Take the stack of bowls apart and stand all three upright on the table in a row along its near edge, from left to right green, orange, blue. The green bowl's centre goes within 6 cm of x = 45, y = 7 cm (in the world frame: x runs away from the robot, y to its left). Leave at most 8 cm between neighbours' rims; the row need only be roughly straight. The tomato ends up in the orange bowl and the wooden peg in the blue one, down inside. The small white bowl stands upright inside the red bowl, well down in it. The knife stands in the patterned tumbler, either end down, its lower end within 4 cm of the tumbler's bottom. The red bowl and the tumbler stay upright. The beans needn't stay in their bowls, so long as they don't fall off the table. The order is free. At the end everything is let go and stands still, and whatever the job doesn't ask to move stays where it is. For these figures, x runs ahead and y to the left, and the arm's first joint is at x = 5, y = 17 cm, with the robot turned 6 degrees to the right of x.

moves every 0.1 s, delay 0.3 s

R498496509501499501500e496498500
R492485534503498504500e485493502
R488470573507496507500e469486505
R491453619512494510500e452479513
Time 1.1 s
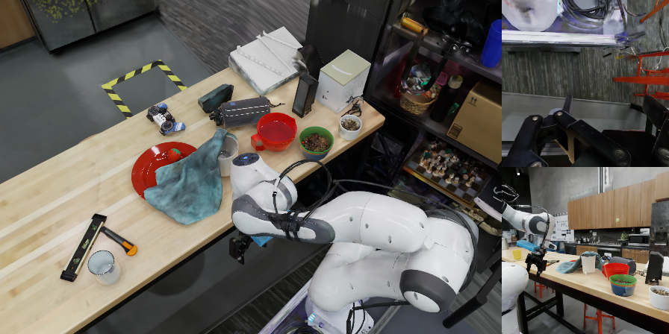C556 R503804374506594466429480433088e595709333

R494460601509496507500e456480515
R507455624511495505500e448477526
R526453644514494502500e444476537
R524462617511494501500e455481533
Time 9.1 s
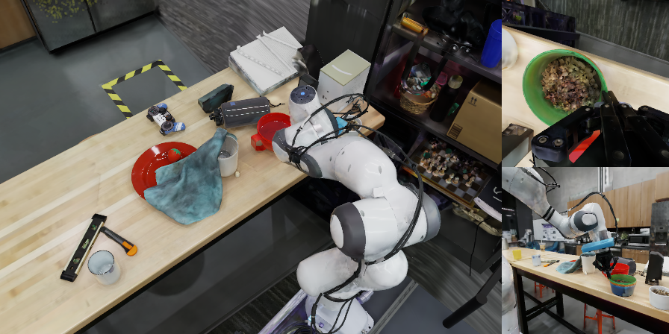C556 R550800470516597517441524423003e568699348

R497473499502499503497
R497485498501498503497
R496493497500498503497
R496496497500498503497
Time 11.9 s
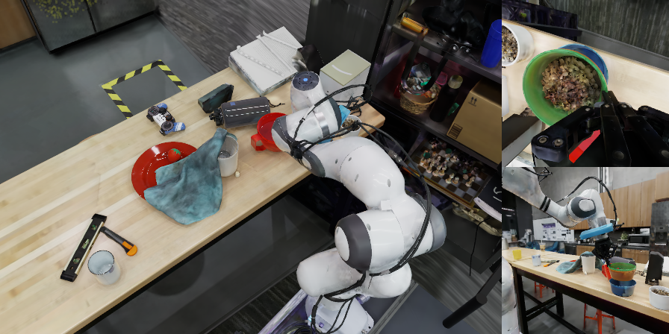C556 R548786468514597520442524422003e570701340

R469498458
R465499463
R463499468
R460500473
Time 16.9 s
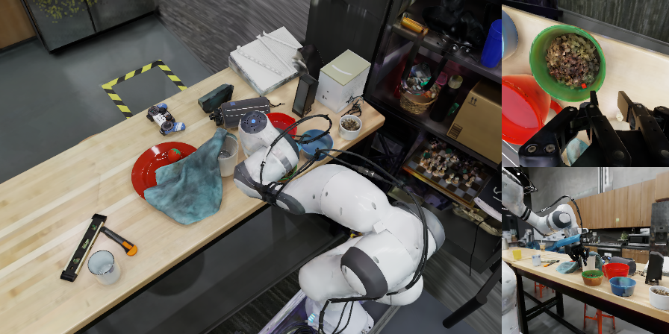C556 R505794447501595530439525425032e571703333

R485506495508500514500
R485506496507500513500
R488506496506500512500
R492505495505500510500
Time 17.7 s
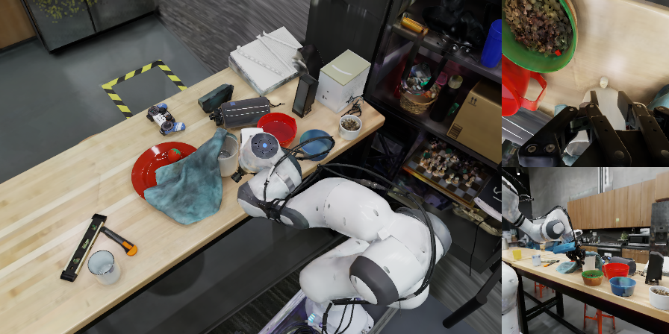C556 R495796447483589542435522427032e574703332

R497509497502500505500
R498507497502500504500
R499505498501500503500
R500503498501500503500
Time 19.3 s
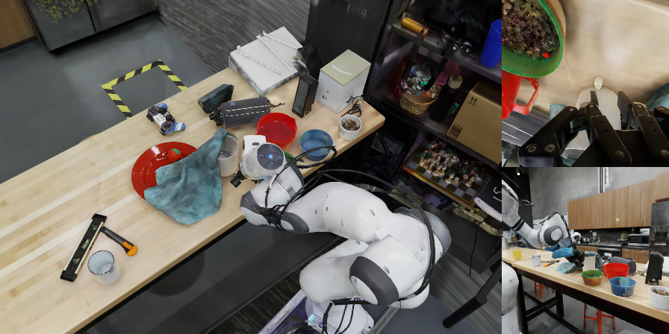C556 R494799446478587545433520428032e574704331

hold
hold
hold
R500505504497502502494
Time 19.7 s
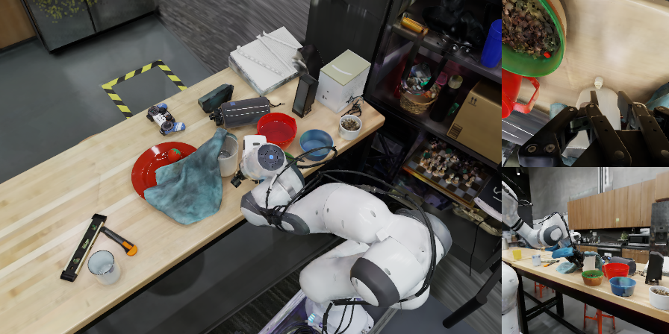C556 R494799446478587545433520428032e574704331

R499510507495504504494
R496520513492505507500
R493526516491505508500
R490527516492504507500
R488526515494502505500
R486522514496501503500
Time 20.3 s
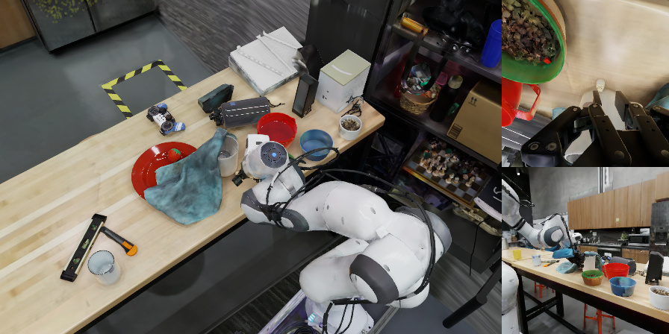C556 R495802448475587542429513431026e573703334

R486517513497500502500
R486514512497500502500
R487512512
R488509511
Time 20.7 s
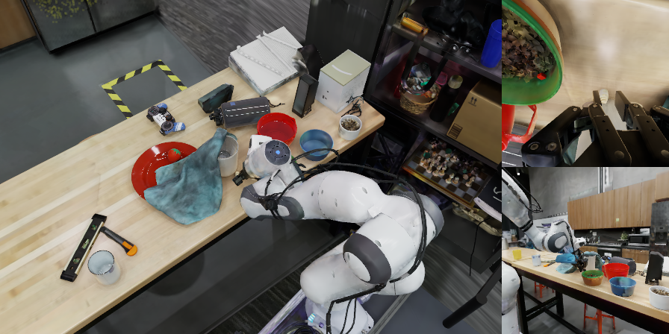C556 R494809450473588538427507432026e571700342

R489509510
R489509510
R489509510
R490508509
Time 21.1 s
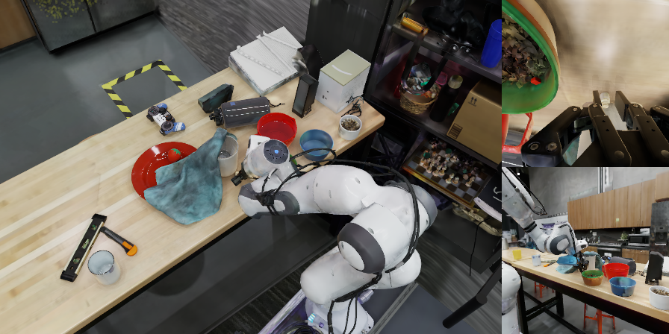C556 R493811451472589537427505432026e569700347

R491505508
R491504507
R492502507
R492501506
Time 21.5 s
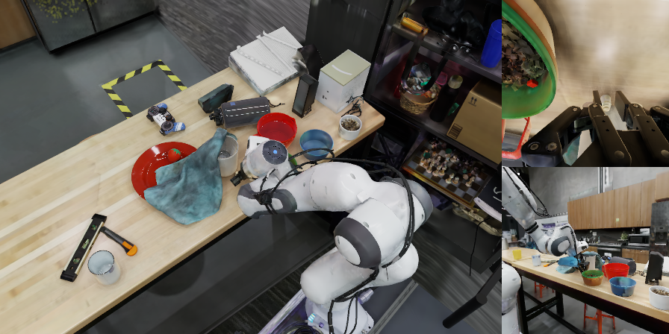C556 R493813452472589537427505432026e568699349

R492501506
R493502506500500501474
R495502504500500501474
R497502503500500500477
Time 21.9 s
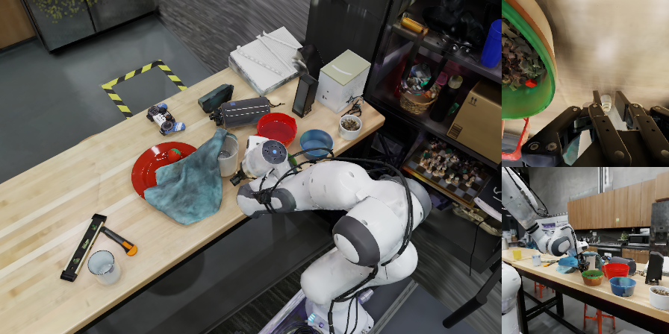C556 R492813453472589537427505432026e567699350

R499501501500500500487
R501501499499500500489
R502501498499500500489
R502501498500500500489
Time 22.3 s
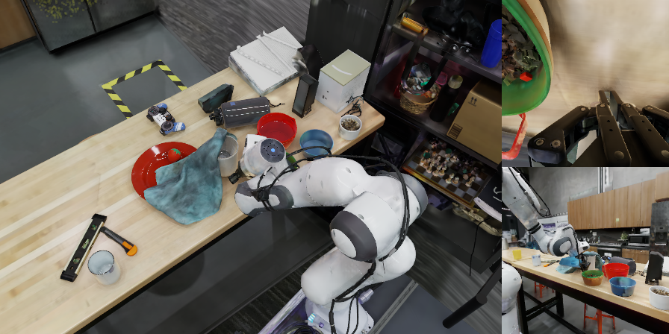C556 R490813454471588537427505432011e566699352

R502501498
R502501498
R502501498
R502501498
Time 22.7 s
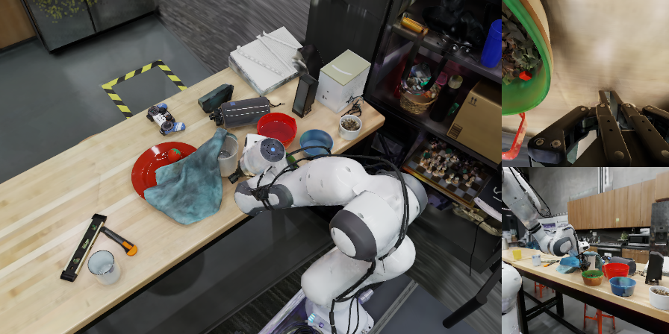C556 R490813454471588537427504432011e566699353

R502501498
R502501498
R502501498
R502501498
R502501498
R502501498
R502501498
R502501498
R502501498
R502501498
R501501498
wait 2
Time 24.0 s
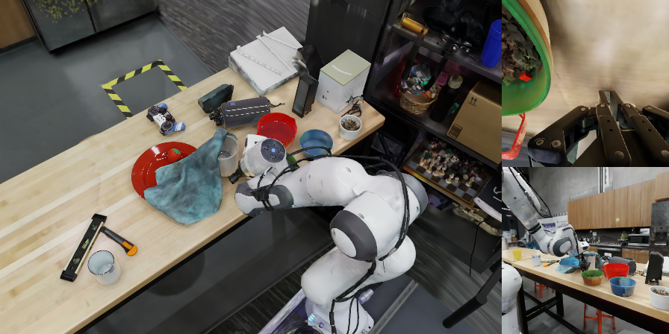C556 R490813454471588537427504432011e566699352

hold
hold
R503492497
R505482494
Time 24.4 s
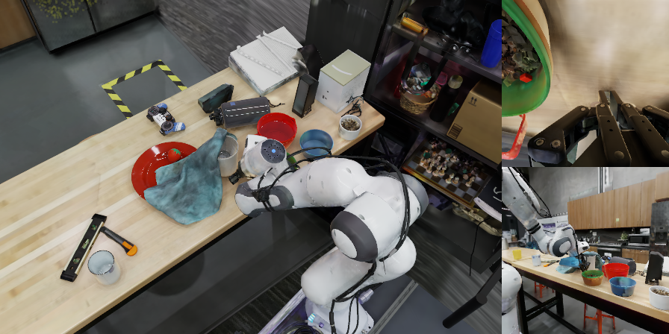C556 R490813454471588537427505432011e567699351

R512460487
R516438483
R524431488
R532433493503500502490
R539449503503500502490
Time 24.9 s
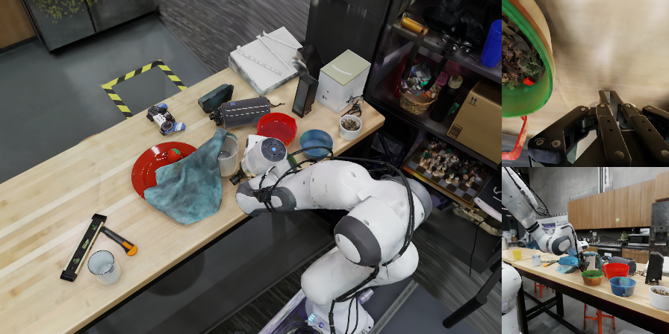C556 R494808450472590534427504432011e572701344

R545466511
R546480518
R545487522
R543489524
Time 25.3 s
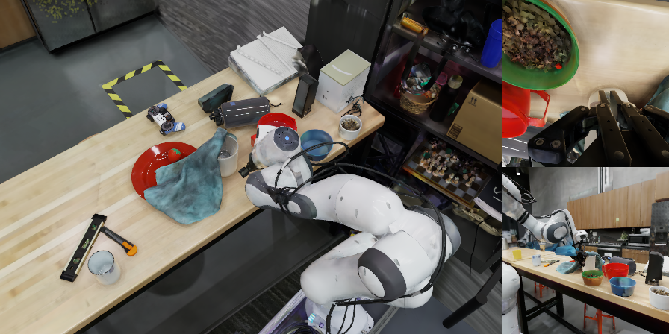C556 R503795449472589535427504432011e580704332

R542489526
R542488528
R542487529
R541486532
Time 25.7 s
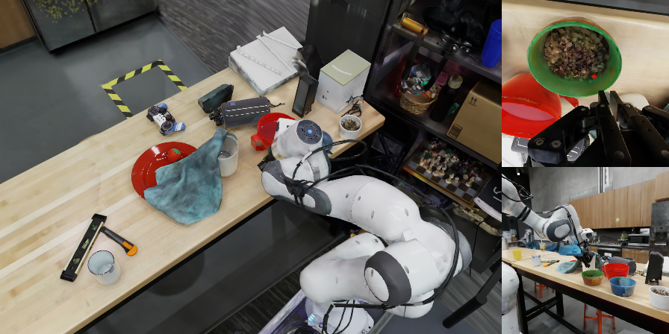C556 R517795454472589535426504432011e583706329

R541485535
R541486538
R541487541
R541489544
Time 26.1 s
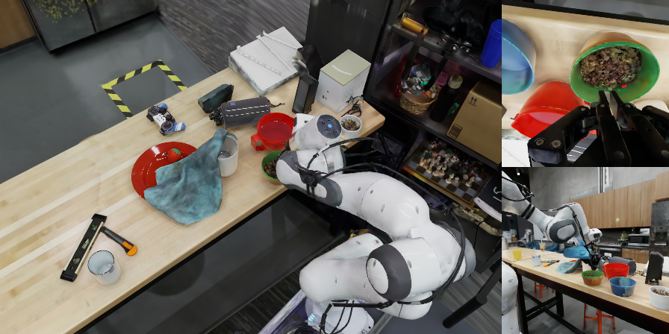C556 R531795461471589536427503432011e585706331

R541490547
R540492548
R539493549
R535500548
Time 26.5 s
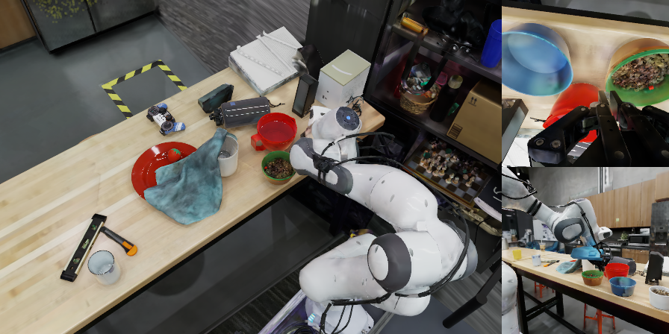C556 R541794468470588536427503432011e585705334

R532506547
R523518540
R515528534
R508534528
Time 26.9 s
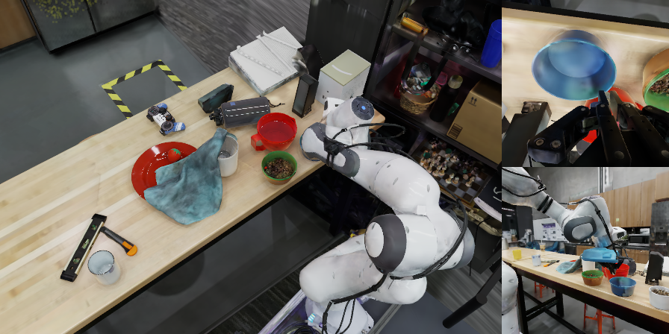C556 R552796476471589536427503432011e585703342

R504536524
R503527520503501498490
R503519517503501499490
R504506516503501499490
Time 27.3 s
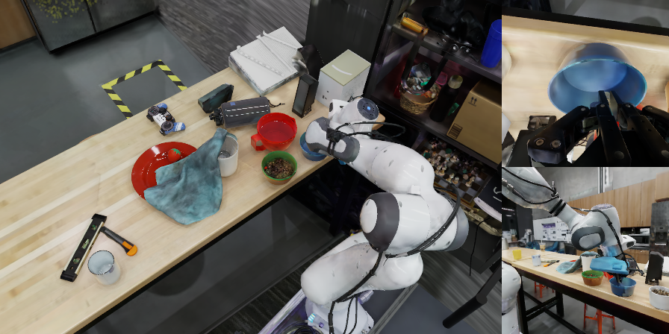C556 R555807480470589534427502431011e583701351

R504499516504501500490
R505498514
R505498513
R505498513
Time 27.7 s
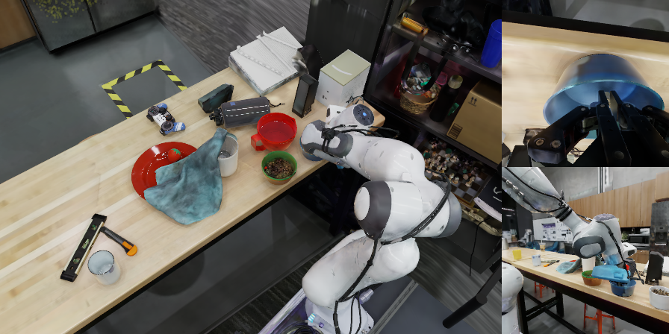C556 R555812481471589534427502431011e582701357

R505498513
R504499512502501499514
R503499510501500499511
R502499507500500499511
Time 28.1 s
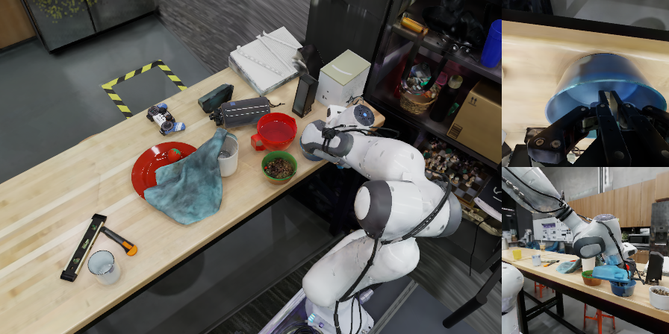C556 R555812482470589536427503432011e582701357

R501497506
R499495504
R498495501
R498497499
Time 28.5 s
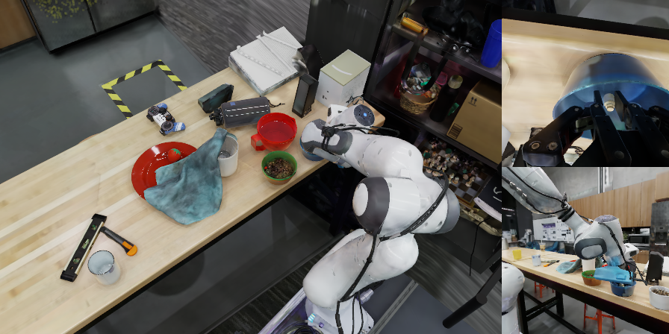C556 R557813484472589536427505432022e581701359

R498498497
R498499497
R498499497
R498499497
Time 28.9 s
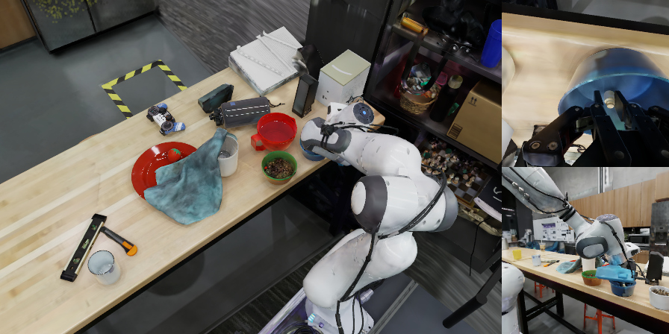C556 R557812485472589537427505432022e581701360

R498490497
R498481498
R500460499
R504443499
R516442502497500495500
R527448504494499491500
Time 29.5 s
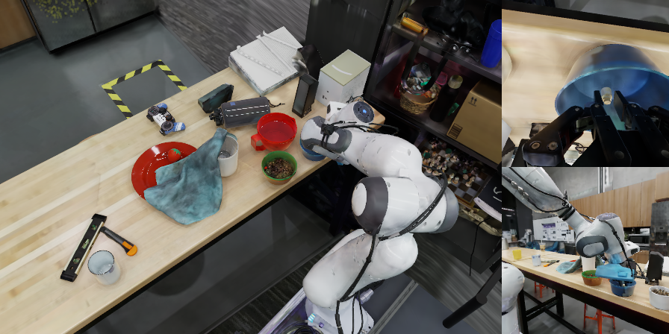C556 R555807486471589536428504431022e581701356

R538465507491498486500
R544480512489497483500
R548493515487497480500
R548501518487497479500
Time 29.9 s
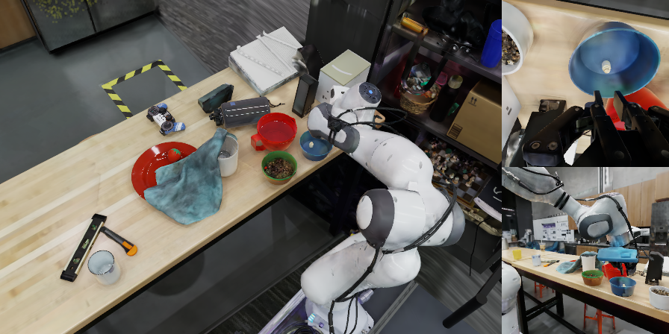C556 R559792486473591532430504429022e581701353

R539506518489498483500
R535508518490497484500
R533507516491497485500
R534506514492497486500
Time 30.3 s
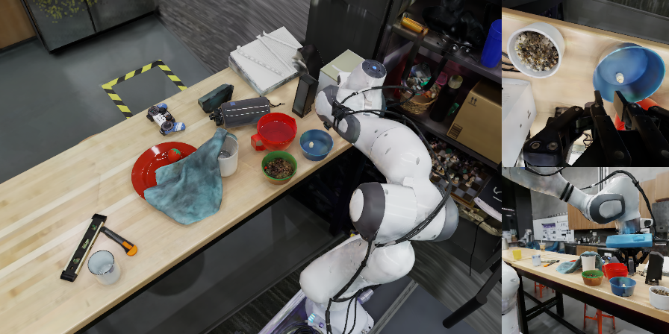C556 R570789488485597521434506426022e578700357

R532504512493498488500
R527503510495498490500
R524503508496498491500
R522502507496498491500
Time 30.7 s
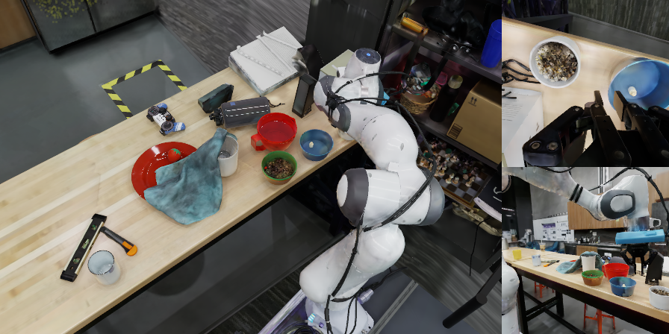C556 R576790491494599513436507423022e573700365

R522502506496498492500
R522502506496498492500
R523502507496499492500
R520503506497499493500
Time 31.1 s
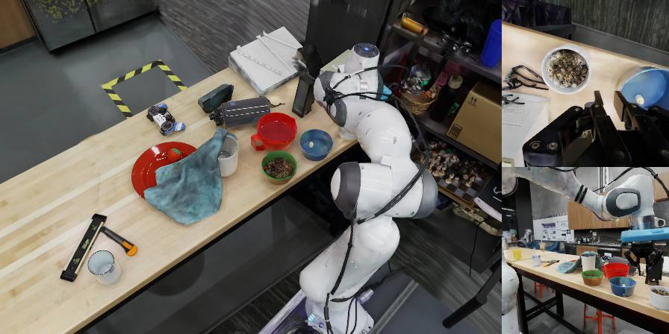C556 R579790492499599510438507422022e571700368

R517503505497499494500
R514503504498499495500
R513502503498500495500
R512502502499500495500
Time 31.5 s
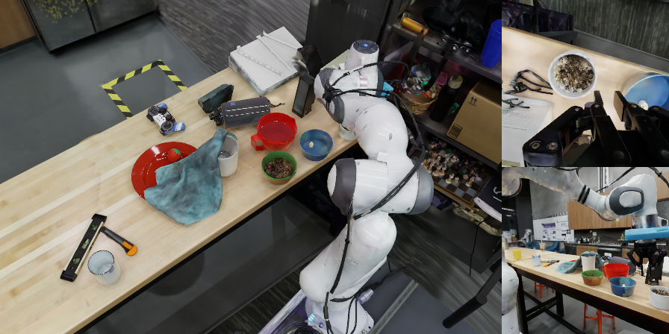C556 R582790493502600508439507421022e570700371

R512501502499500496500
R510502502499500497500
R506501502
R503501501
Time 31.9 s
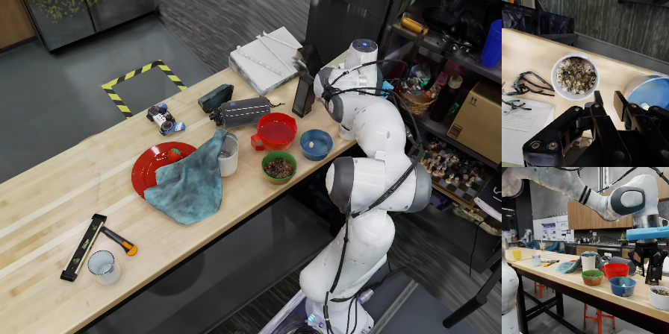C556 R583790494504600507440508421022e569700372

hold
hold
hold
hold
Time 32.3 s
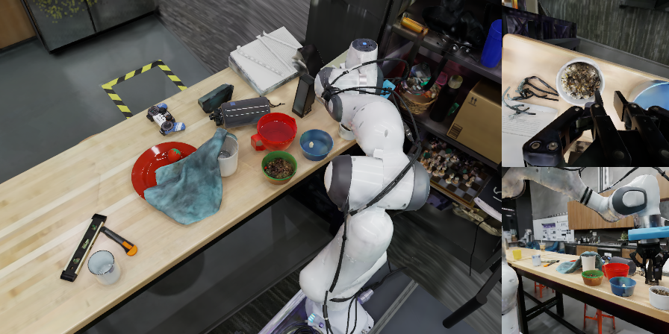C556 R585791494506600506440509421022e568700373

hold
R500504499
R501509498
R501517498
R501524498
R500527499
R499526500
R498521501
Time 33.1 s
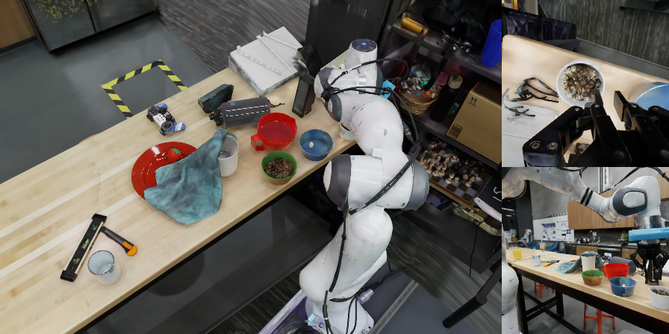C556 R586793494507600505440508420022e568701374

R498517501503500502500
R498515501503501502500
R497515500503501502500
R497515500503501503500
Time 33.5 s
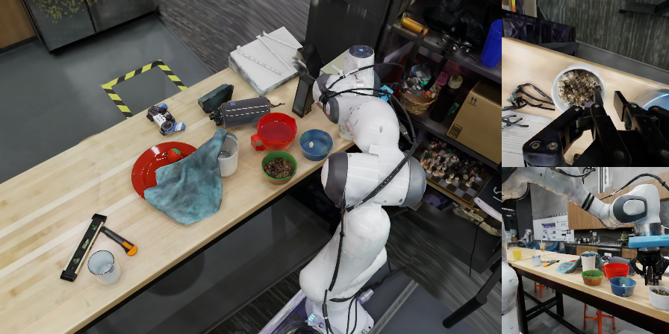C556 R586798494508600504440508420022e567701376

R497516500503501503500
R497513501502501503500
R496511501502501503500
R496508501502501503500
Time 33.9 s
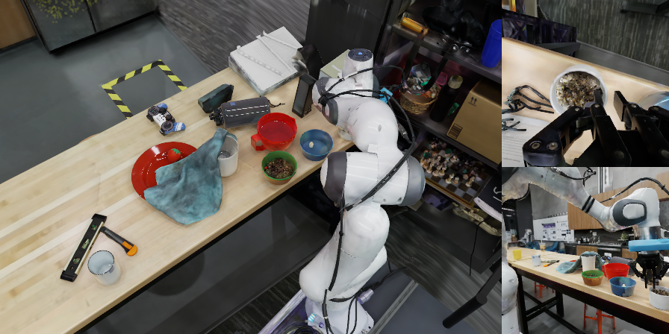C556 R586801494508600505440509420022e567701376

R496506502503501503500
R496505502503500503500
R496505501503500503500
R497505500502500502500
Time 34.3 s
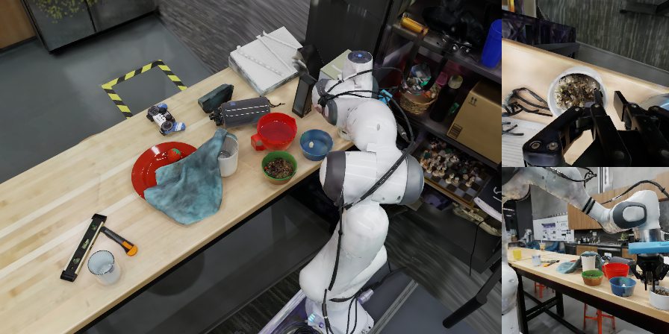C556 R587802493508600504440508420022e566701377

R498504499501501501478
R498501499501500501478
R499500499501500501481
R499498499500500501491
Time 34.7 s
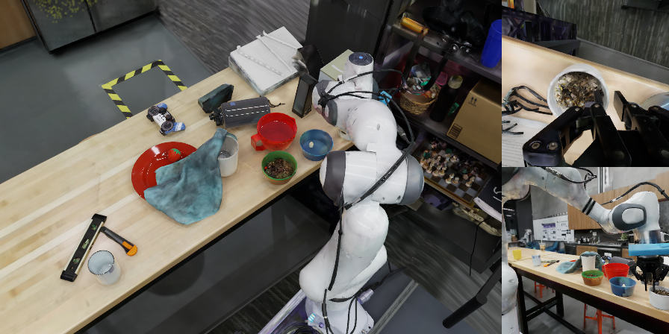C556 R586803494507600506440509421019e566701377

R499498498500500500493
R499499498500500500493
R499499498500500500493
R499499498
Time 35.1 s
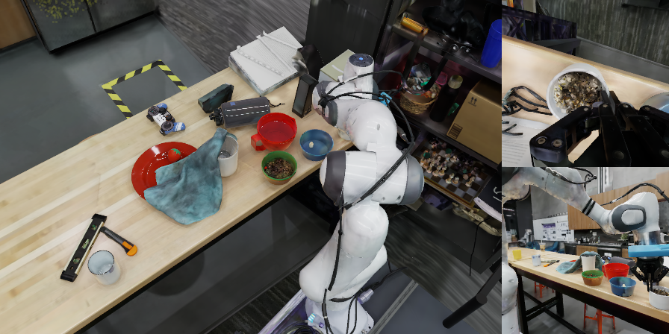C556 R586804494506600507440509421006e566701377

R499499499
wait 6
R500489500
R500479500
R500456500
R501435500
R495424501
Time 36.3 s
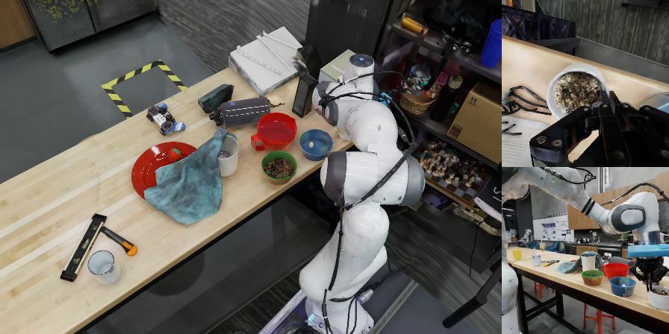C556 R585802494505600507440509421006e567701375

R489423500
R477440499
R468457498
R461474498499502498494
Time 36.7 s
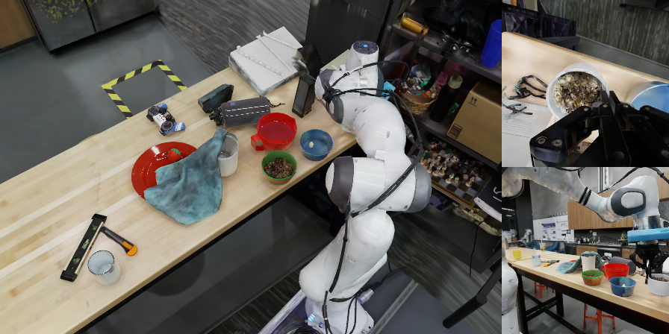C556 R584785493504600508441508420006e569700370

R457484498498502497494
R456490498498502497494
R457492497499502497494
R457493497499502497494
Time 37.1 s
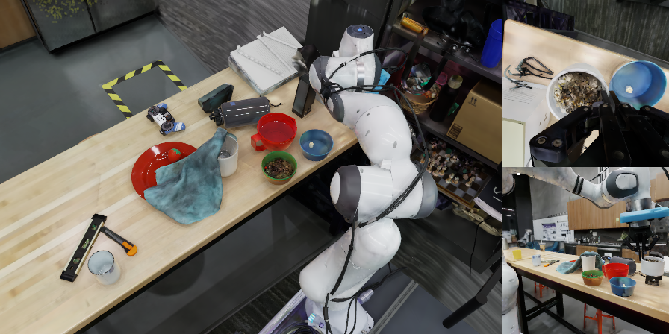C556 R573775492503600508441508420006e570699366

R457493496499502498494
R457494495499502498494
R456495495
R456496495
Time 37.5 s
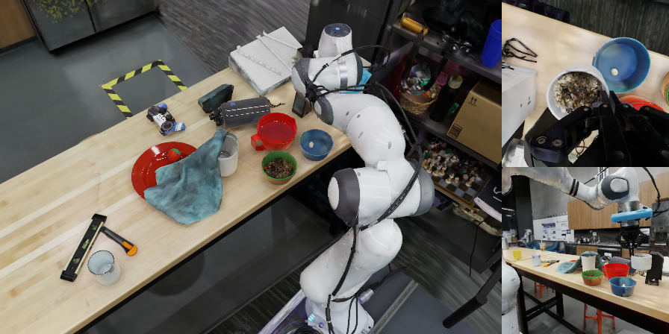C556 R558774490504600507441508420006e569699366

R456497495
R455498495
R455500496
R455503497499502498494
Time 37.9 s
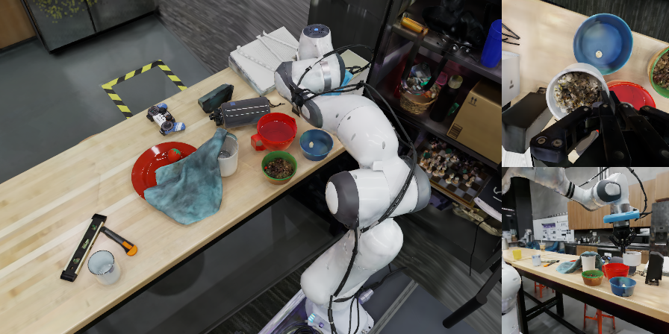C556 R544774488504600508441509420006e567699366

R455507498499502498494
R457515499499503498494
R459522501499503499494
R471534504
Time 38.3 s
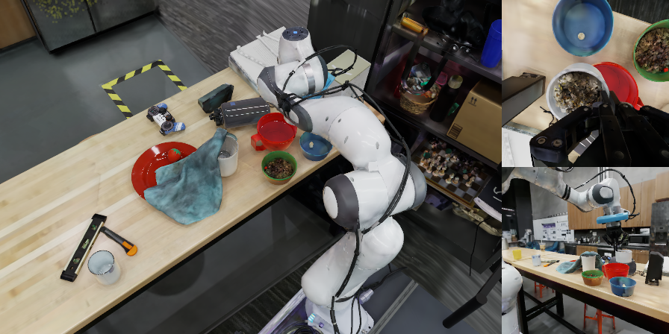C556 R531774486505600508441509420006e565699366

R483543506
R492548506
R496545506
R498538505
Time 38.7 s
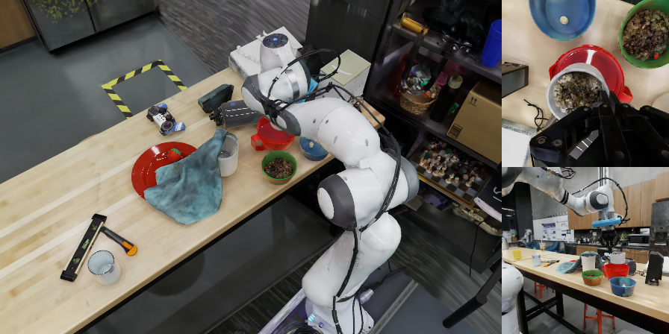C556 R521781484506600508441510420006e562699368

R499531506
R499525506
R500521506
R499518506
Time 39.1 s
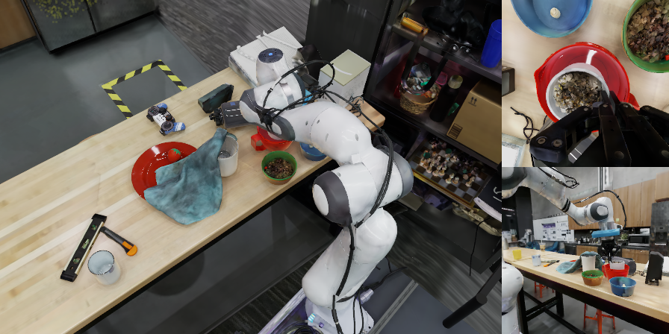C556 R521793484507600507441510420006e560700371

R499516506
R499515506
R500511506
R500512506
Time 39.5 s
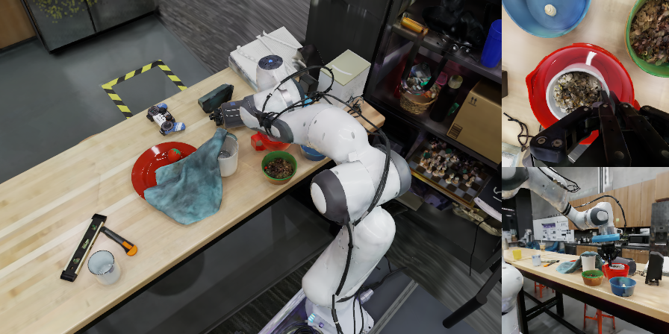C556 R520797484506600507441510420006e560700372

R500512507
R500512507
R500510507
R500507507
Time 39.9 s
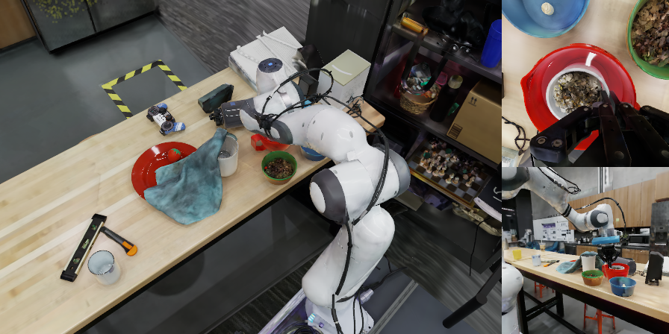C556 R521800484506600507441510420006e559700372

R499505507
R499505506
R500504506
R500503505
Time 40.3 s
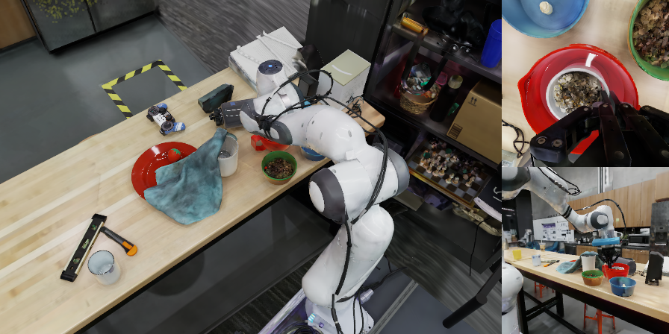C556 R520801484506600507441509420006e559700373

R499501504500501500514
R499499503500500499509
R499497503500500499508
hold
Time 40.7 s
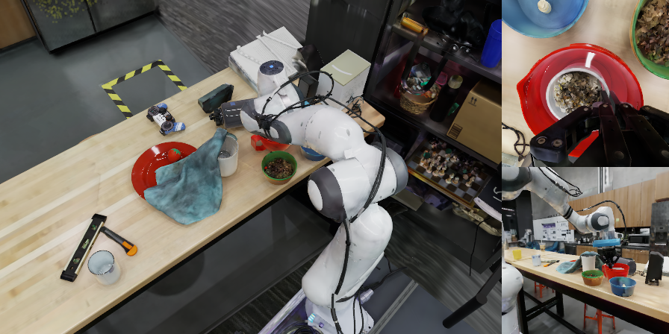C556 R521803485506600507439509421006e558700374

R500501498
R501503497
R501503497
R500501497
